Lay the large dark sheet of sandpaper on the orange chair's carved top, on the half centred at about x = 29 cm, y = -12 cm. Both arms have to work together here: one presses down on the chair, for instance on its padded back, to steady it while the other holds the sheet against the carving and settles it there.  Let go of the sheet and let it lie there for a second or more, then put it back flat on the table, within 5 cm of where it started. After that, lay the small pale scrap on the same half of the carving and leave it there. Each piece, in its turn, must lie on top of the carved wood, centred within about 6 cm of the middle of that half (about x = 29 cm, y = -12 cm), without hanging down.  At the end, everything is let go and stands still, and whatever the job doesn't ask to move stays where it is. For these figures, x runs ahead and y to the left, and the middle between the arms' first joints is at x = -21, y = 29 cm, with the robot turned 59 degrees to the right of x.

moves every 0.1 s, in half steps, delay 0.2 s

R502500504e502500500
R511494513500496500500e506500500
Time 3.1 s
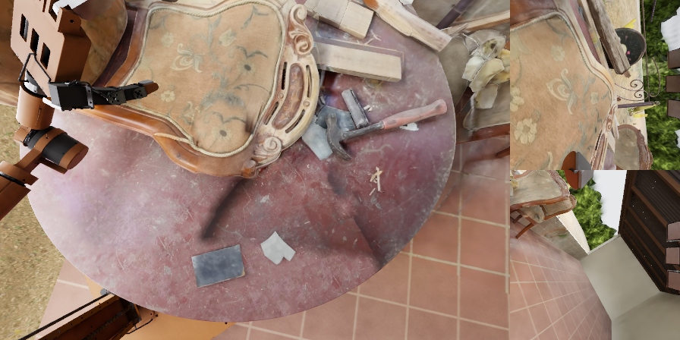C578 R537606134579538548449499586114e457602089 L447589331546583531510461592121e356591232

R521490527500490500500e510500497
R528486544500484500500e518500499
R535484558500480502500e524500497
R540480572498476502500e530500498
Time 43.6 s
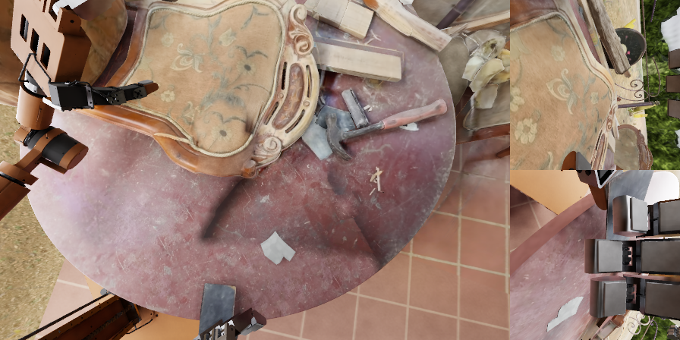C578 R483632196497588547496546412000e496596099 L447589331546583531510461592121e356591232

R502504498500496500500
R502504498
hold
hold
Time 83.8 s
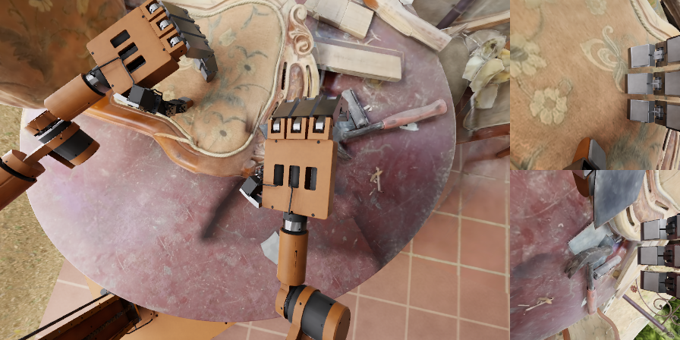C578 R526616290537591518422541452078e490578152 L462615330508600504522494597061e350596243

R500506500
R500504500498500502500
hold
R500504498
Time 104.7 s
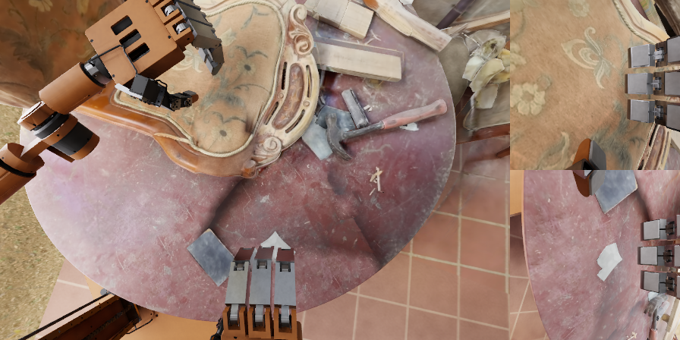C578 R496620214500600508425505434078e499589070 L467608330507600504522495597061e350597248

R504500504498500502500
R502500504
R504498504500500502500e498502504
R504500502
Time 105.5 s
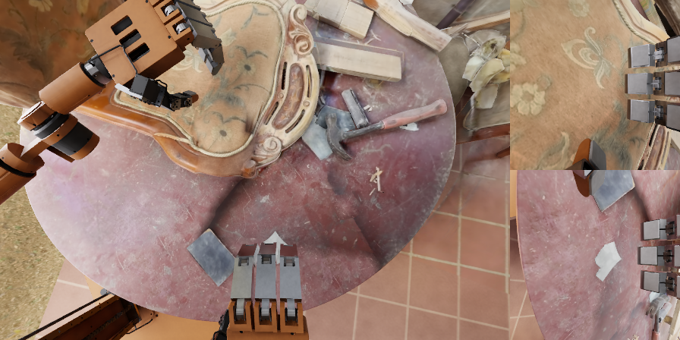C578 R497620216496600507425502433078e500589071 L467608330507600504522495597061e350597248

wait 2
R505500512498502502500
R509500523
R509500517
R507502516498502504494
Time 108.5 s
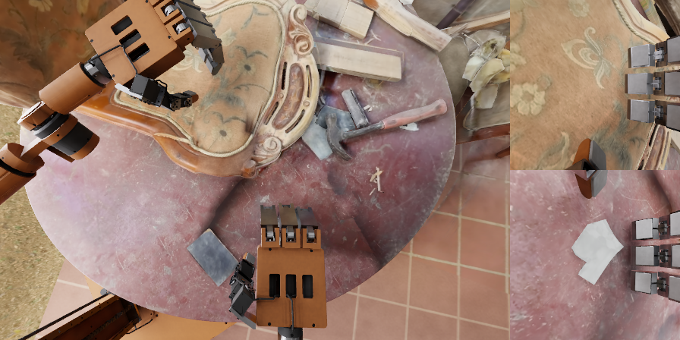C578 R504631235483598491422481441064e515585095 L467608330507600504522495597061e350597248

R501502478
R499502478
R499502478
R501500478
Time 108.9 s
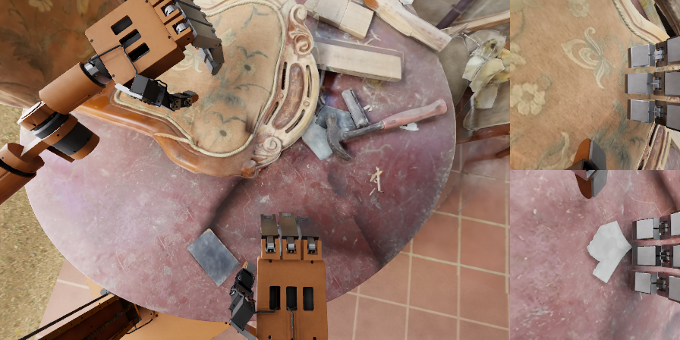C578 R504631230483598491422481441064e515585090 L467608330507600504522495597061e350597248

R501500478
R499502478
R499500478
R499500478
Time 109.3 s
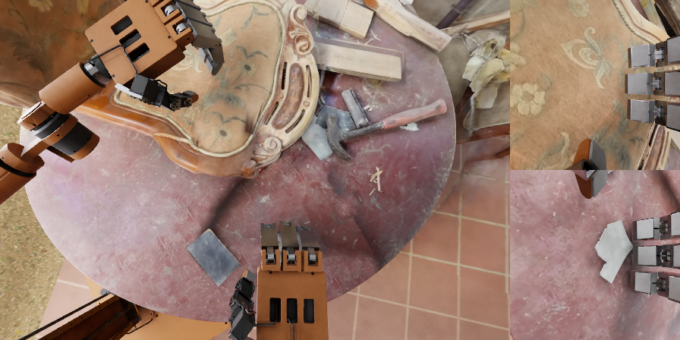C578 R504631225483598491422481441064e514585086 L467608330507600504522495597061e350597248

R501502478
R501502476
R499500476
R499500478
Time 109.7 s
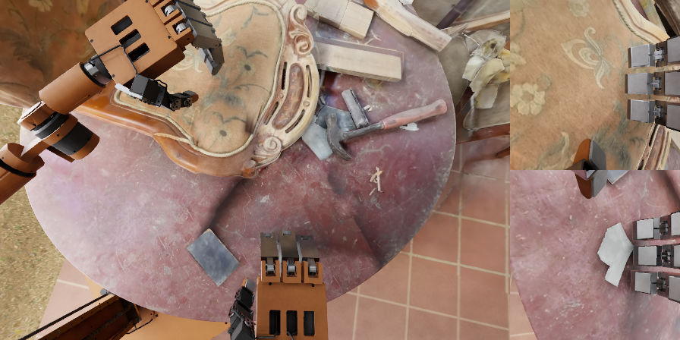C578 R504631221483598491422481441064e513585081 L467608330507600504522495597061e350597248

R501502478
R499502478
R499500478
R499500478
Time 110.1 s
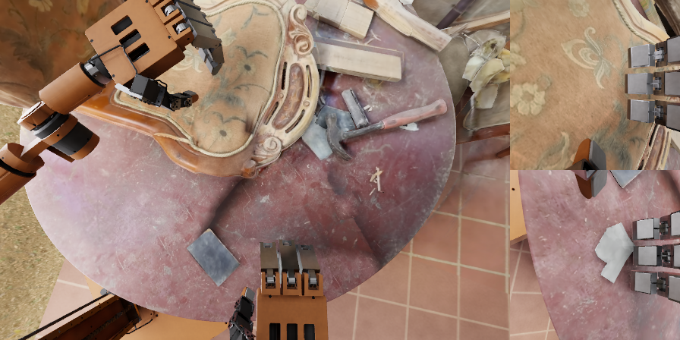C578 R504631216483598491422481440064e511584076 L467608330507600504522495597061e350597248

R499500478e481504479
R499502478e479506479
R507504486
R501500488
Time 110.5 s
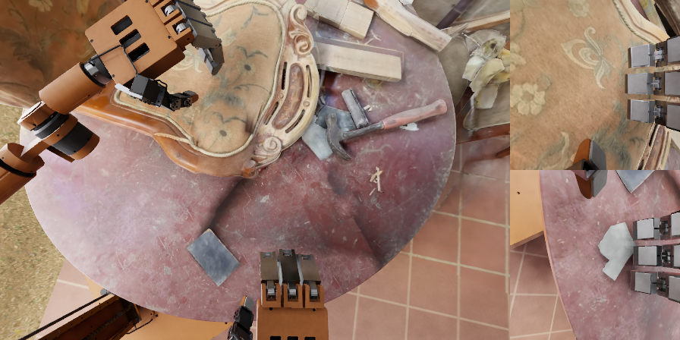C578 R503631212482598491422480440064e509584072 L467608330507600504522495597061e350597248

R499500486
R501502486
R501502486
R499500488
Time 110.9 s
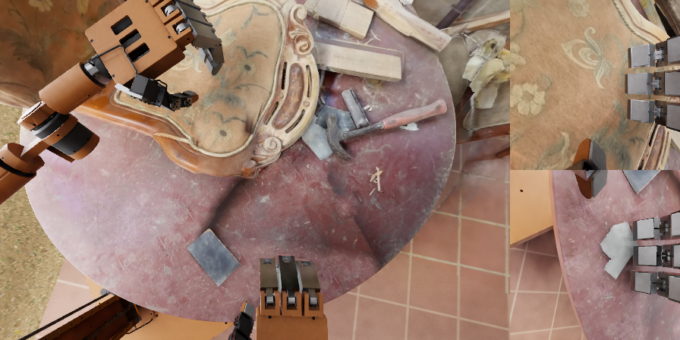C578 R504631209483598491422481440064e507585069 L467608330507600504522495597061e350597248

R499500488
R501502490
R501502490
R501500490
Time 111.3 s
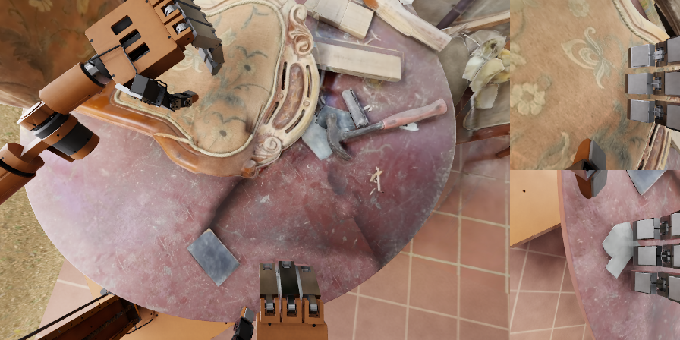C578 R504631206483598491422481440064e505584067 L467608330507600504522495597061e350597248

R500500492
R500500492
R500500494e484506495
R500502494e484506495
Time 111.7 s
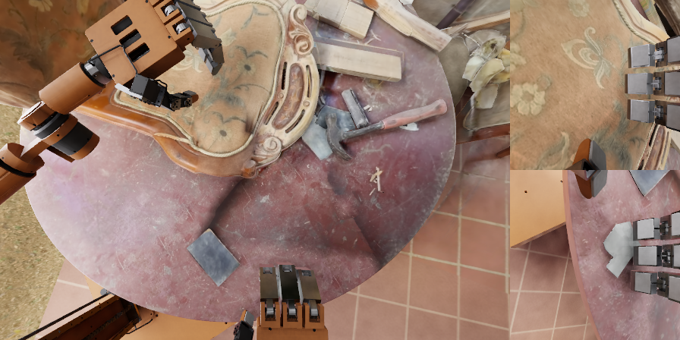C578 R504631205483598491422481440064e504584065 L467608330507600504522495597061e350597248

R502502496
R498500496
R500500496
R500500494
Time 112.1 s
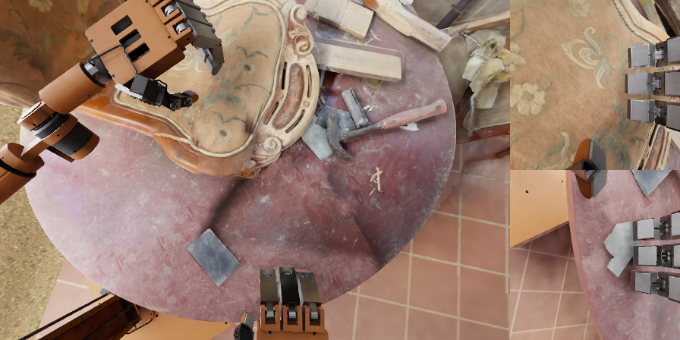C578 R504631204483598491422481440064e502585064 L467608330507600504522495597061e350597248

R500502494
R500502494
R500500494
R500500494
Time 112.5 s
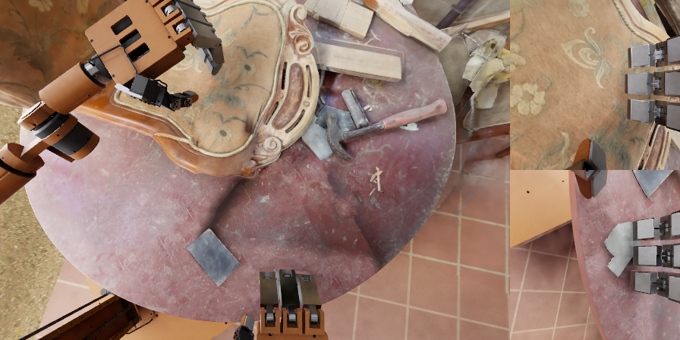C578 R504631203483598491422481440064e502585064 L467608330507600504522495597061e350597248

R498500496
R498502496
R500500496
hold
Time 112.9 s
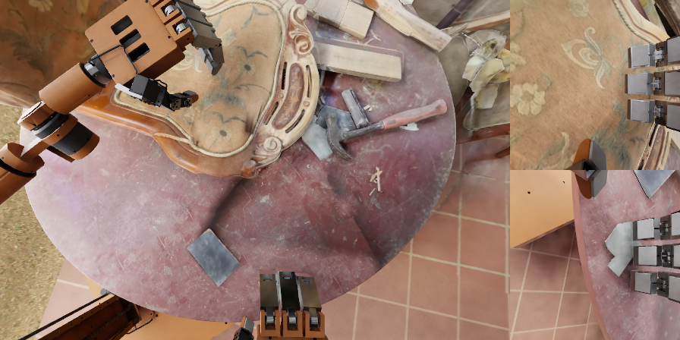C578 R503631202483598491422481440064e501585063 L467608330507600504522495597061e350597248

hold
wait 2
R500500492
R499500484
R499500480
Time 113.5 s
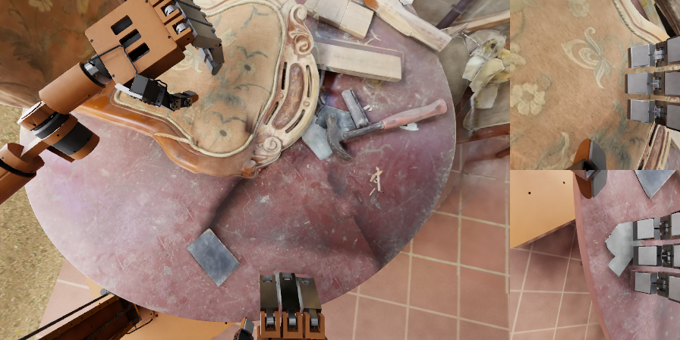C578 R503631201483598491422481440064e500584062 L467608330507600504522495597061e350597248

R499502482
R501502490
R501500490
R499500486
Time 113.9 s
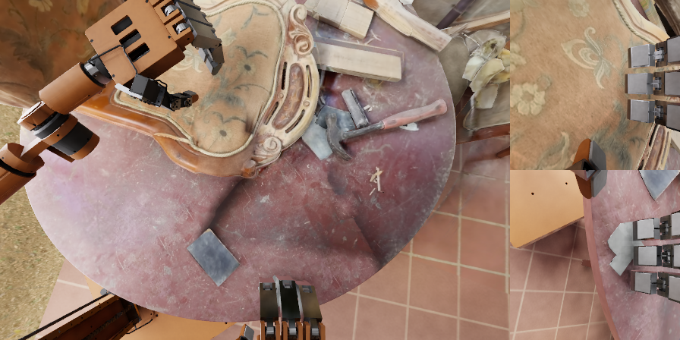C578 R503631197483598491422481440064e498584059 L467608330507600504522495597061e350597248

R499500486
R499500488
R501502490
R501500490
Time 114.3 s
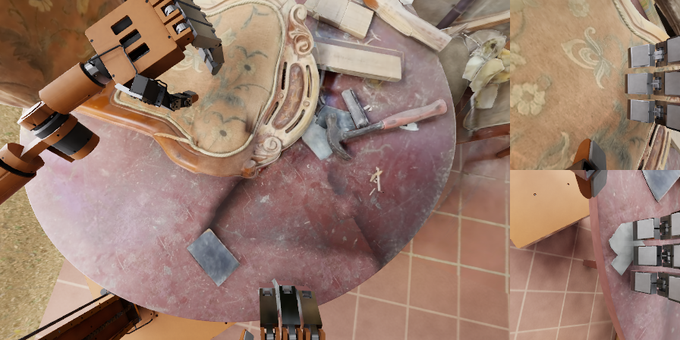C578 R503631195482598491422481440064e497583057 L467608330507600504522495597061e350597248

R498500492
R500502492
R500500492
R498500492
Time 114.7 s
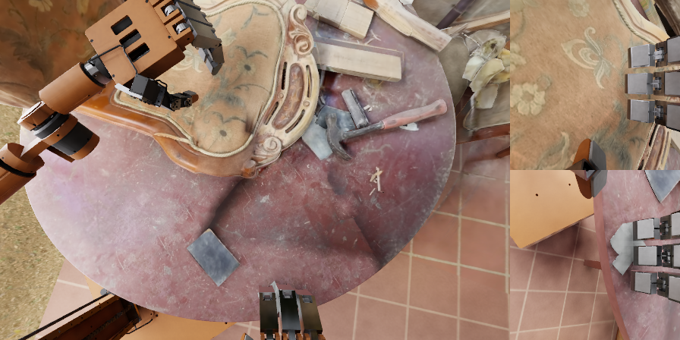C578 R503631193482598491422481440064e496583056 L467608330507600504522495597061e350597248

R500502494
R500502494
R500500494
hold
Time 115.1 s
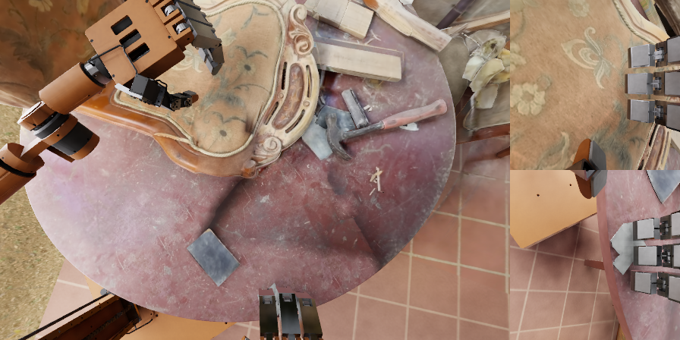C578 R503631192482598491422481440064e495583055 L467608330507600504522495597061e350597248

R500500496
R500500496
R500500496
R500500496
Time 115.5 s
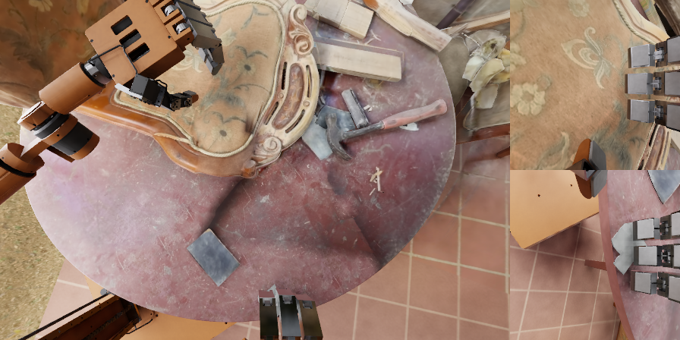C578 R503631191482598491422481440064e494582054 L467608330507600504522495597061e350597248

R500500494
R500500494
R500502496
R500502496
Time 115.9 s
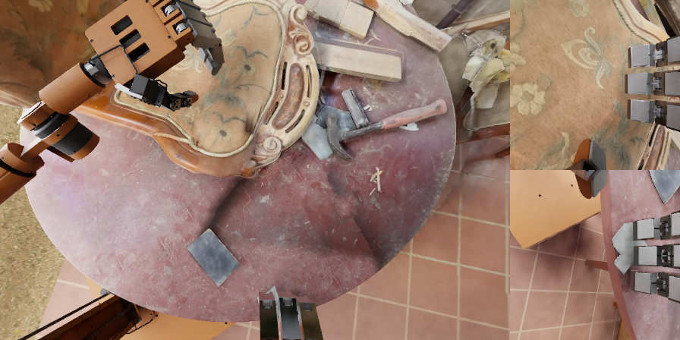C578 R503631190482598491422481440064e494582053 L467608330507600504522495597061e350597248

hold
hold
hold
hold
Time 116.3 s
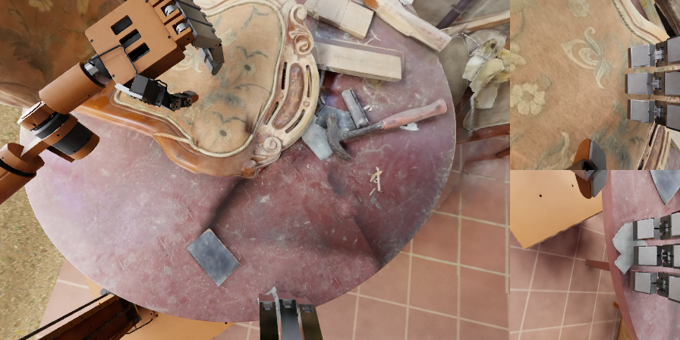C578 R503631189482598491422481440064e493582052 L467608330507600504522495597061e350597248

hold
R499500490
R499500482
R499500480
R499500480
R501500488
hold
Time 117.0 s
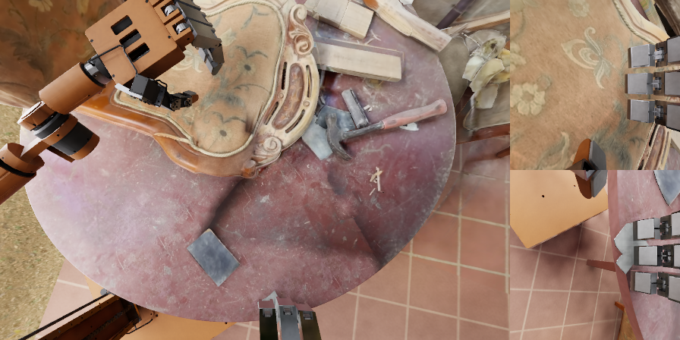C578 R503631186482598491422481441064e491581050 L467608330507600504522495597061e350597248

R500492502
R500486502
R500482502504498500500
R500480500508498498500
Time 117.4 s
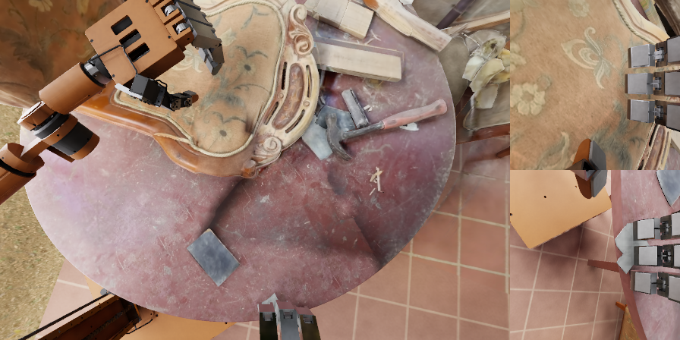C578 R503631184482598491422480441064e491580049 L467608330507600504522495597061e350597248

R506482502514494497500
R510488503516492495500
R514494505514492495508
R518498507512492497508
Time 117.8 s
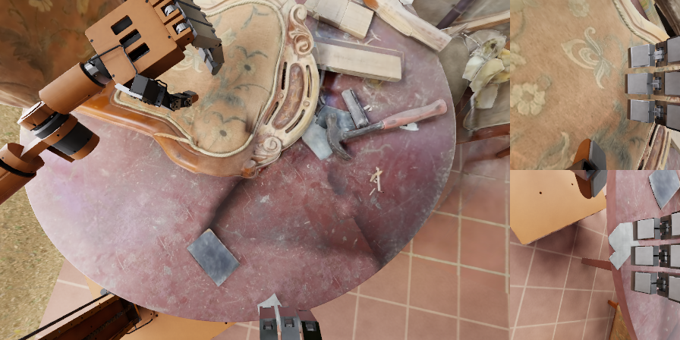C578 R504628184486599497423487437064e488581049 L467608330507600504522495597061e350597248

R520498509510492497500
R516500507506494498500
R512498507506496498500
R514500505504496498500
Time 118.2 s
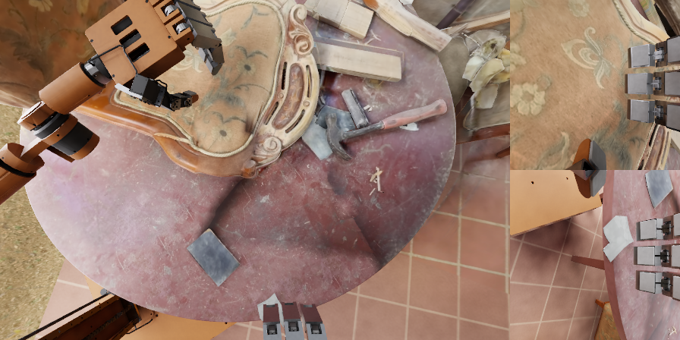C578 R508628185488599504427494432071e487585053 L467608330507600504522495597061e350597248

R514500505504496498500
R512500507
R510500507504498500500
R510500505
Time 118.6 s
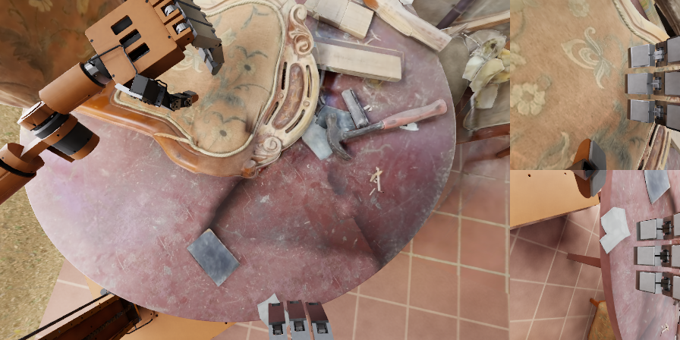C578 R511628187490599507428498430071e489586056 L467608330507600504522495597061e350597248

R510500505502498498500
R508500504
R508498502504498500500
R506498502
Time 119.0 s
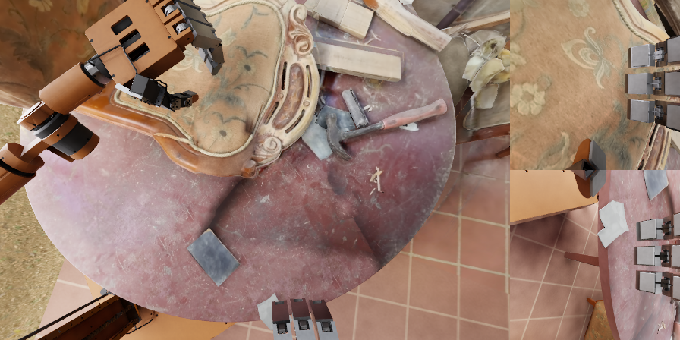C578 R513628188490599509429499429071e490587058 L467608330507600504522495597061e350597248

R506500504
R506500504502498498506
R504500502502498498506
R504498502
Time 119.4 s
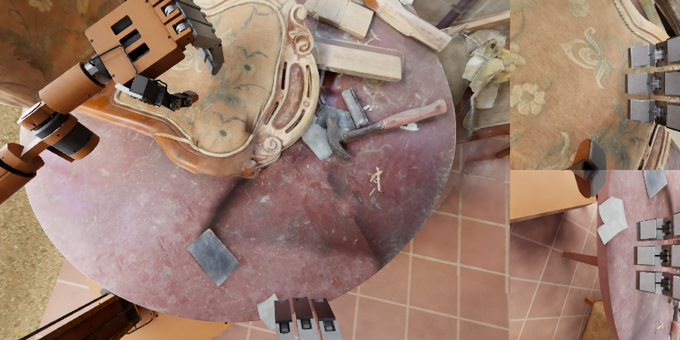C578 R515628188490599511430501429073e491588060 L467608330507600504522495597061e350597248

R504500502
R504500502
R504500502
R504500502502498498500
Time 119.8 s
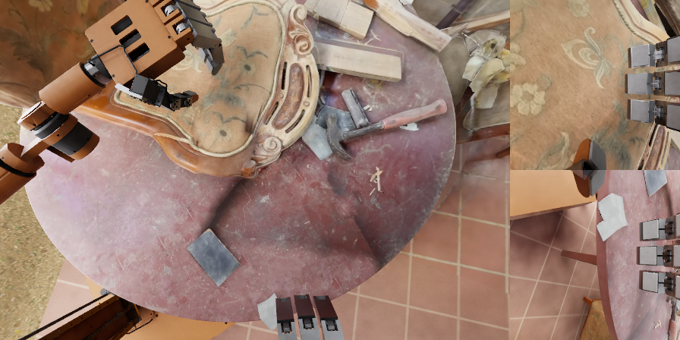C578 R516628188491599511430502428076e491588061 L467608330507600504522495597061e350597248

R504500502
R504498502
R504500502
R504500502
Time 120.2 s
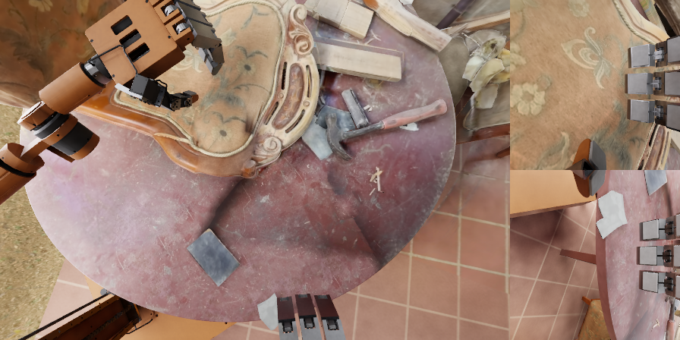C578 R517628189491599512431503428076e492588062 L467608330507600504522495597061e350597248

R504500502502498500500
hold
hold
hold
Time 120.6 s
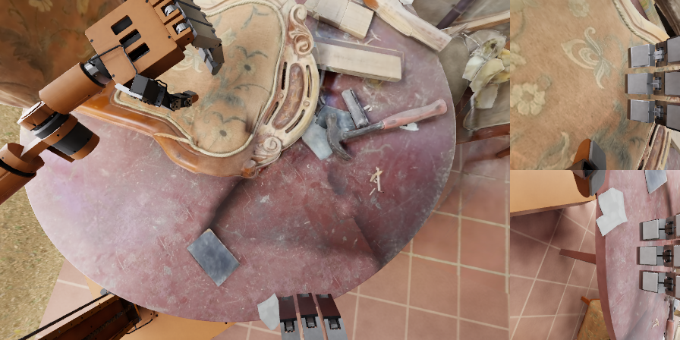C578 R517629189491599513432503427076e492588063 L467608330507600504522495597061e350597248

hold
R498502500504500500500
R496504500508502498500
R492510502516502497500
R490516501522500497500
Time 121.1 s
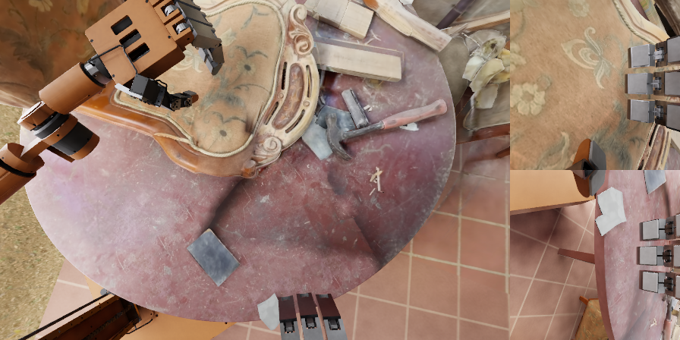C578 R517629189492599515432505427076e492589064 L467608330507600504522495597061e350597248

R490516499524502497494
R490518499526504495494
R492520498524504495500
R494516498520502495500
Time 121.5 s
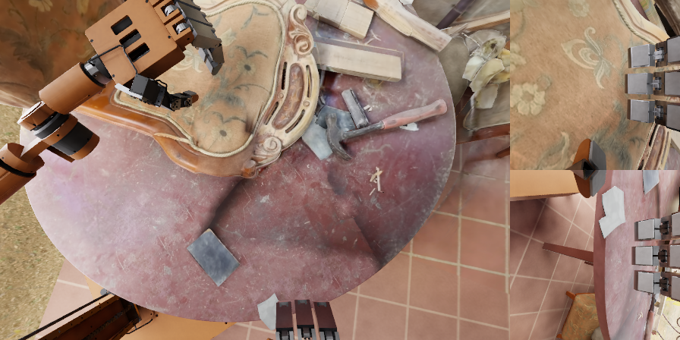C578 R516632189496595531431519431069e487593069 L467608330507600504522495597061e350597248

R498514498514502497500
R496512498518504495500
R494508498524504493500
R496504506516502497500
